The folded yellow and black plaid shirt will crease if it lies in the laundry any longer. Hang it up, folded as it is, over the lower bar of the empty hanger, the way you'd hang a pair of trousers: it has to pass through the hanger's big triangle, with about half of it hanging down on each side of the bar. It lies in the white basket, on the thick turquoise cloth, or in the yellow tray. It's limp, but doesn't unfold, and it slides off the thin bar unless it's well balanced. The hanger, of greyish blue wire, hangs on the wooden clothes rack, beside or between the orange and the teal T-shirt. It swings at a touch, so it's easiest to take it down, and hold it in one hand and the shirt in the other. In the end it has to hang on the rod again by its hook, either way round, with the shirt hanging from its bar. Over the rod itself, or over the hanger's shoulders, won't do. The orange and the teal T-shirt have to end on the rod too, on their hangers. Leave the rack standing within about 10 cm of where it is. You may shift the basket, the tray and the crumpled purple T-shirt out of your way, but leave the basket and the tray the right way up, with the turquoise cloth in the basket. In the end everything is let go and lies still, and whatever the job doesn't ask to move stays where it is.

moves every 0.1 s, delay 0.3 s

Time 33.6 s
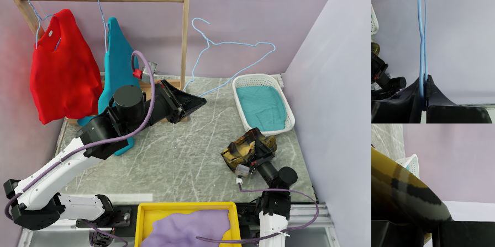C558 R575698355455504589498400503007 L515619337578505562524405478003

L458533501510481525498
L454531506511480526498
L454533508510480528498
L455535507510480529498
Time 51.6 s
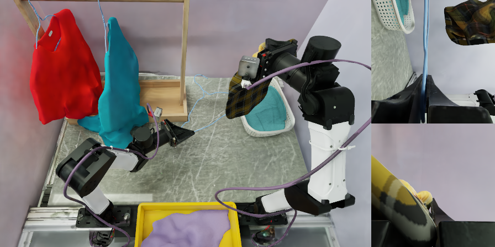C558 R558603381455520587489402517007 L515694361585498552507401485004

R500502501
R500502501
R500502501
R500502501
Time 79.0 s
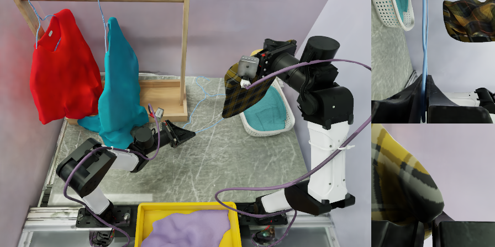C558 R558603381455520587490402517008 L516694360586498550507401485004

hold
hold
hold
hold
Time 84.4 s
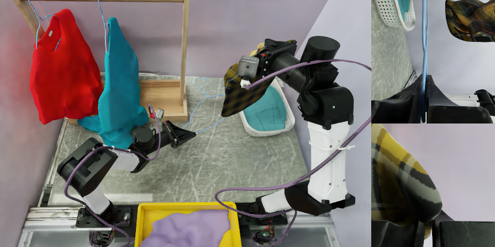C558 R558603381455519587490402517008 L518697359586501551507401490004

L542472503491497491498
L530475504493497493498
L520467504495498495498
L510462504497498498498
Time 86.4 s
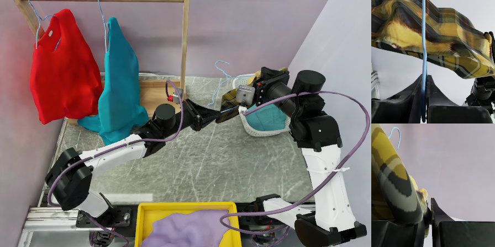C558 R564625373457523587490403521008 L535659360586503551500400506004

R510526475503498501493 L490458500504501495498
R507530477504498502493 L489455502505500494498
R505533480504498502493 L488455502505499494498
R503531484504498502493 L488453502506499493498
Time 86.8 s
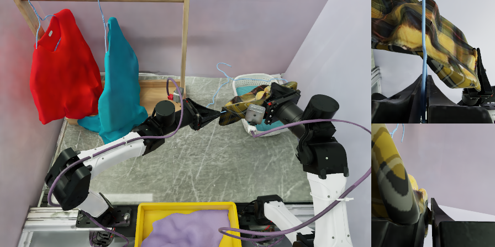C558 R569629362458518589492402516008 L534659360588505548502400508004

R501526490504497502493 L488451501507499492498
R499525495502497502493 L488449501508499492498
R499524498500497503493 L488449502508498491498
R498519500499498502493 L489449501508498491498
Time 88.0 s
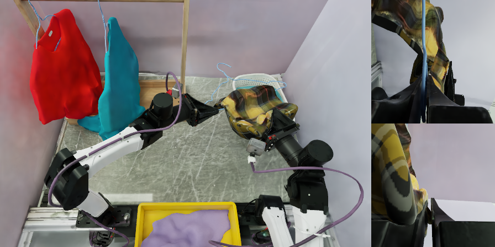C558 R572644352458501591495400498007 L533658362589510545506401512004

R499516505494500503493 L490446500510498490498
R500514505493500503493 L491447499510498490498
R499516505493500502493 L491448498510497490498
R500516505493500502493 L491449498510497490498
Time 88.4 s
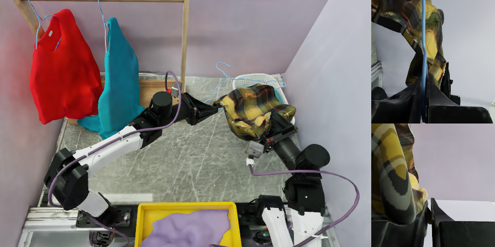C558 R571645351457498590496400496007 L532657362589510545506401512004

R500516505492500502493 L491452498510498490498
R500517505492500502493 L492461499508498491498
R500516505493500501493 L494474501506498494498
R500513505494500501493 L499491500503499497498
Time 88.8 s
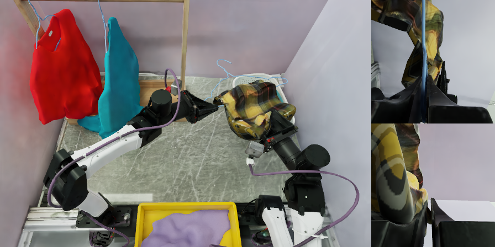C558 R571644351457497590496400495007 L531651362589506545502400508004

R500506503497500501493 L504508500
R501501502 L506515500497501503498
R500497500 L507520499496502504498
R500491499504500499493 L507522499495503505498
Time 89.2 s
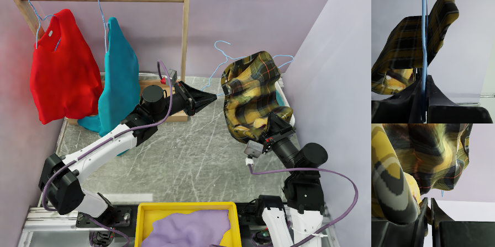C558 R571649353457504590498400503008 L528639362587493549492400499004

R500488498505500499493 L506522500495502505498
R500482497507500498493 L505522501495502505498
R500485497506500499493 L505522501495501505498
R500487497505500499493 L505520501495501505498
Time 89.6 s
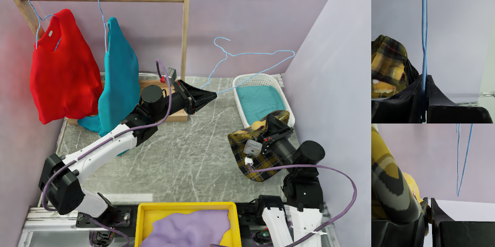C558 R572652353457507590499400507008 L528638363587492549492400498004

R500488497505500499493 L504517500496501504498
R500489497504500499493 L503512499497501503498
R500490497504500499493 L501506498
R500494497 L501501498
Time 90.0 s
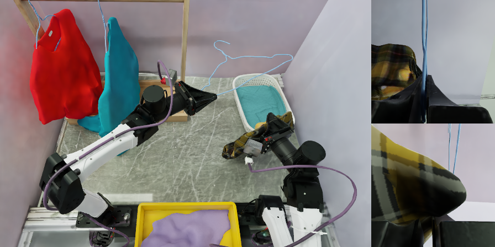C558 R572651353457505590499400506008 L529642363587497549495400502004

R500500499 L500498499
R500502500 L500497499
R500503501 L500497499
R500503501 L500497500
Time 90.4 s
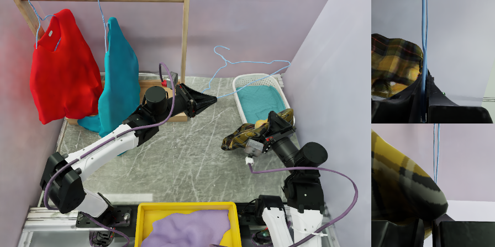C558 R571648352457502590498400501008 L529644363587499549497400504004

R500503501 L499497500
R500503501 L499497500
R500503501 L499497500
R500503501 L499497500
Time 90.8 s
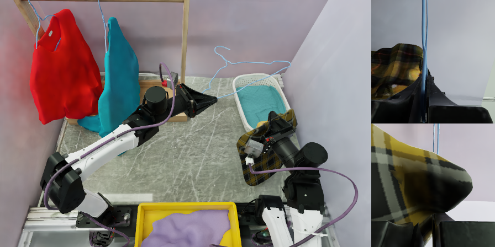C558 R571648352457502590498400501008 L529644363587499549497400504004

R500503501 L499498500
R500503501 L499497500
R500503501 L499498500
R500503501 L499497500
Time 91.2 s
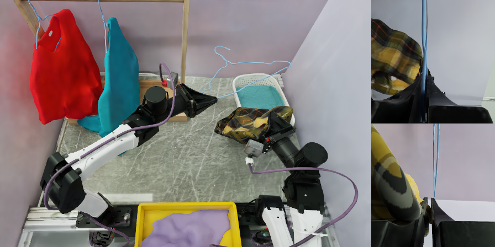C558 R571648352457502590498400501008 L529644363587499549497400504004

R500503501 L499498500
R500503501 L499498500
R500503501 L499498500
R500503500 L500498500
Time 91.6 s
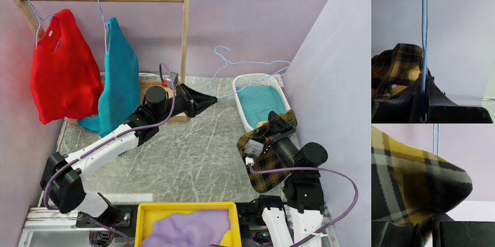C558 R571648352457502590498400501008 L529644363587499549497400504004

R500503500 L500498500
R500503501 L500498500
R500503501 L499498500
R500502500 L500498500
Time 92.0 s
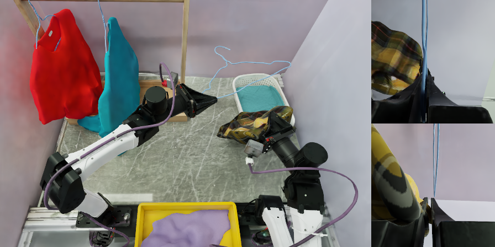C558 R571648352457502590498400501008 L529644363587499549497400504004

R500502500 L500498500
L500498500
L499498500
hold
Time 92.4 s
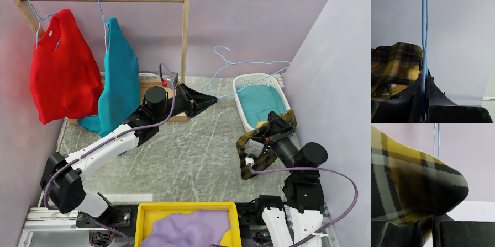C558 R571648352457502590498400501008 L529644363587499549497400504004

L500498500
hold
hold
hold
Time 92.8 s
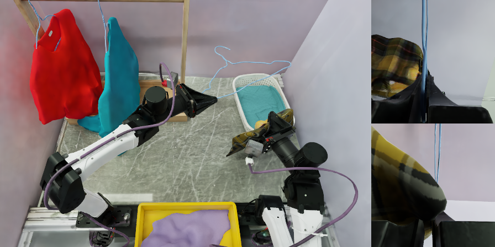C558 R571649352457503590498400502008 L529644363587499549497400504004

hold
hold
hold
hold
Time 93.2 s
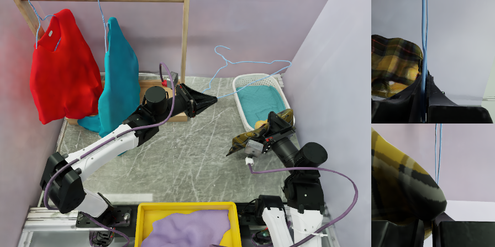C558 R571649352457503590498400502008 L529644363587499549497400504004

hold
hold
hold
hold
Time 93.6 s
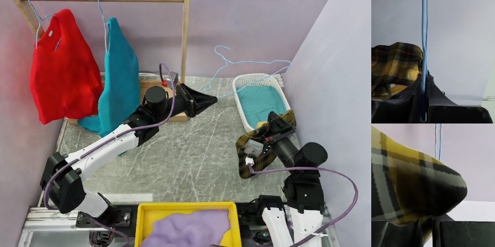C558 R572649353457503590498400502008 L529644363587499549497400504004

hold
hold
hold
hold
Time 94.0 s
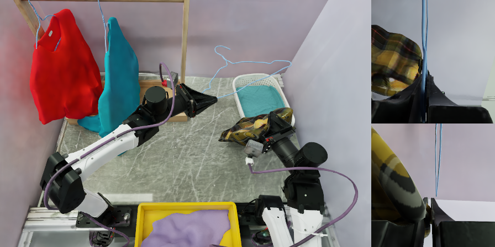C558 R572649353457503590498400502008 L529644363587499549497400504004

hold
hold
hold
hold
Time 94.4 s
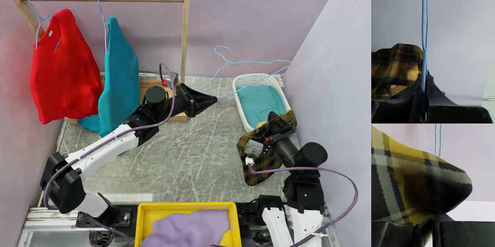C558 R572649353457503590498400502008 L529644363587499549497400504004

hold
hold
hold
hold
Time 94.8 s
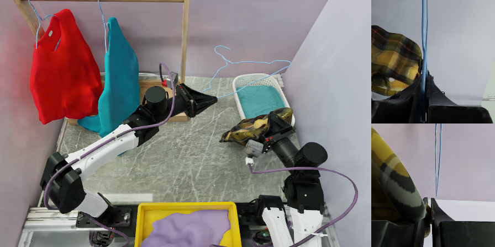C558 R572649353457503590498400502008 L529644363587499549497400504004

hold
hold
hold
hold
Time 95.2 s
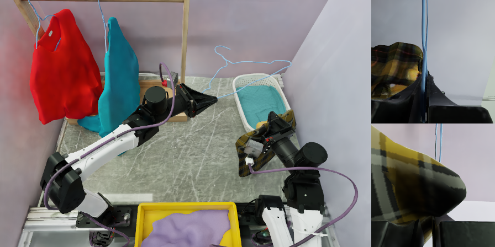C558 R572649353457503590498400502008 L529644363587499549497400504004

hold
hold
hold
hold
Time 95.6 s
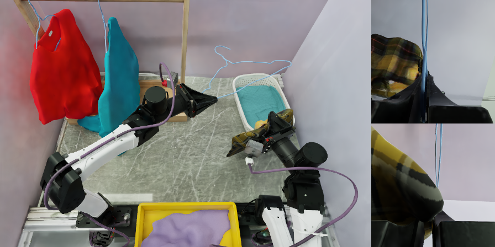C558 R572649353457503590498400502008 L529644363587499549497400504004

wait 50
R500508500
R500517500
R500531500
R500540501
R500531501
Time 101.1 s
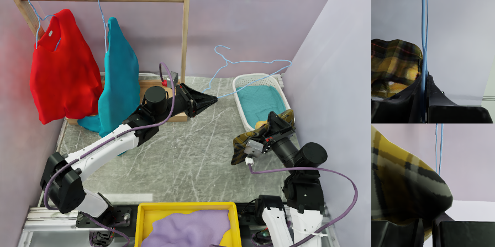C558 R572650352457502590498400502008 L529644363587498549496400503004

R500524501
R500516500
R500509500
R500505500
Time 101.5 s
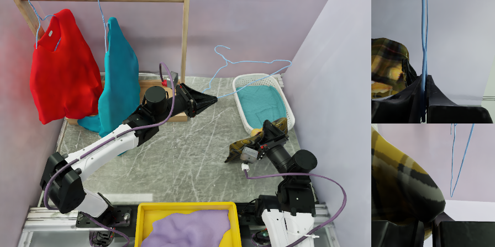C558 R572663353457505590498400504008 L529644363587498549496400503004

hold
hold
R500500501
R500498501
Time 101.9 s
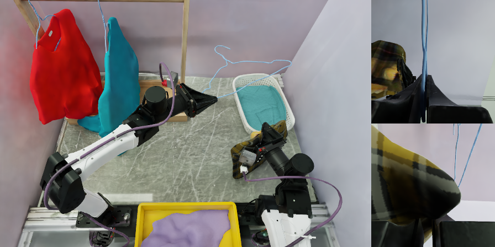C558 R572665352457502590498400501008 L529644363587498549496400503004

R500493501
R500487501
R500475501498500500493
R500463499
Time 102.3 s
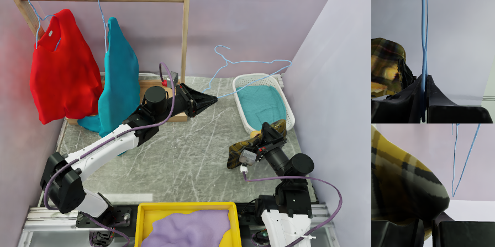C558 R572664353457502590498400501008 L529644363587498549496400503004

R500453498498499499493 L500504500
R500452498 L500508500
R500464499496499499493 L501510500
R500467499495499499493 L501519501499500499498
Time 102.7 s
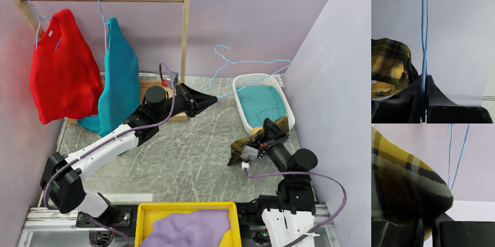C558 R572655353457502590498400501008 L529644363587498549496400503004

R501468499494500498493 L502530502
R501464499494500498493 L502539503497499500498
R501460499494500498493 L503546504496499500498
R501461499494499498493 L504549505496499499498
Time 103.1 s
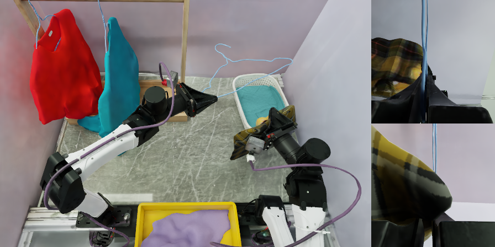C558 R571642354456503590497400502008 L529644363587496548495400502004

R501465498493499498493 L504548505496499499498
R500465498493499498493 L504549505495499498498
R499466497493499498493 L503547504495499497498
R499468497493499499493 L502544502496498497498
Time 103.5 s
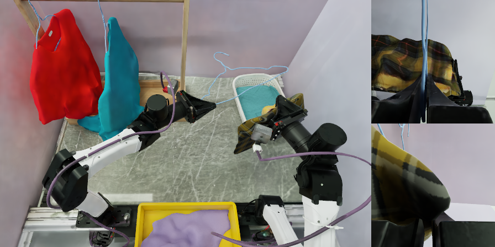C558 R571626354456505590496400503008 L530656364587498549496400504004

R499470499492499498493 L502547502496498497498
R498473501492499498493 L502548502496498496498
R498480502492499498493 L501542502496499496498
R496489506492500499493 L501544501496499496498
